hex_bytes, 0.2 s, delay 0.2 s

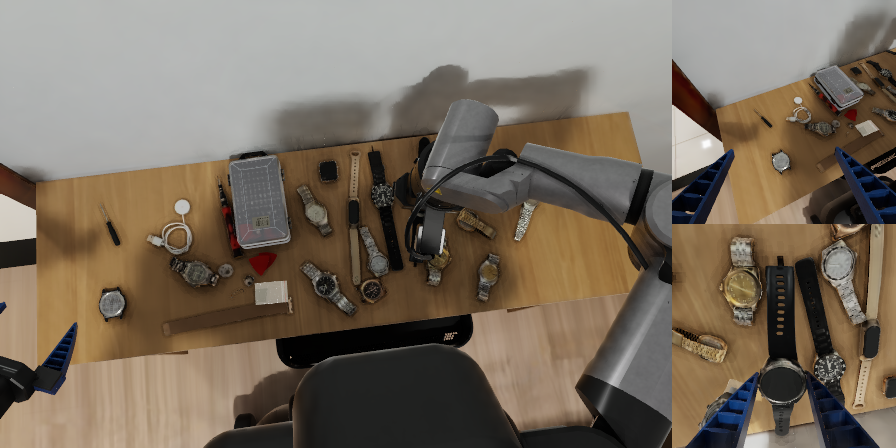R 152 955 258, -1 100 2, -100 -1 9, 45. L -407 770 41, 22 59 77, 96 -1 -27, 101. Camera 1031, 0 97 22, 100 0 0

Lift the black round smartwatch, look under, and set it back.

8007FB898802803803A75800800800800800800000
